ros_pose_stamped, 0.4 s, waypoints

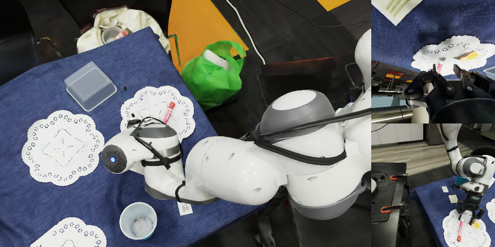R 529 -169 34, -31 -55 -77, 87 -48 0, 56. Camera 515 322 1090, -6 -42 -91, -99 15 0
pose: {position: {x: 0.5285, y: -0.1692, z: 0.0338}, orientation: {x: 0.811, y: 0.479, z: -0.290, w: 0.170}}
gripper: {position: 0.0556}

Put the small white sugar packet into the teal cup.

pose: {position: {x: 0.5056, y: -0.0544, z: 0.0638}, orientation: {x: 0.776, y: 0.621, z: -0.101, w: 0.041}}
gripper: {position: 0.0559}
